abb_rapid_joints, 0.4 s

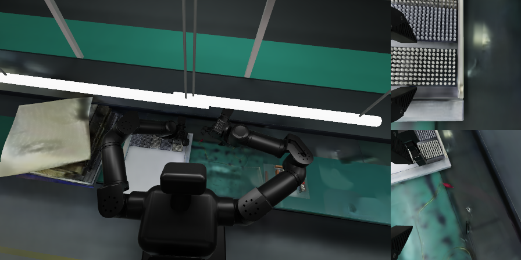R joints -93 -57 89 -128 -168 -9 -77, 425 -127 220, 24 14 -96, -40 -89 -23, 95. L joints -103 18 -130 -89 163 16 57, 486 74 23, 17 16 -97, -6 -98 -17, 73. Camera -147 -40 1260, 52 0 -86, 5 -100 2
T_ROB_R: MoveAbsJ [-92.6,-57.2,89.2,-127.6,-167.8,-9.4,-77.2], vmax, fine, tool0;
T_ROB_R: g_MoveTo 94.8;
T_ROB_L: MoveAbsJ [-102.9,18.3,-129.8,-89.0,163.4,16.3,56.7], vmax, fine, tool0;
T_ROB_L: g_MoveTo 72.6;

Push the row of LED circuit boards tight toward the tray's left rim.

T_ROB_R: g_MoveTo 94.4;
T_ROB_L: MoveAbsJ [-98.8,18.1,-124.8,-80.6,162.4,24.3,61.0], vmax, fine, tool0;
T_ROB_L: g_MoveTo 71.4;
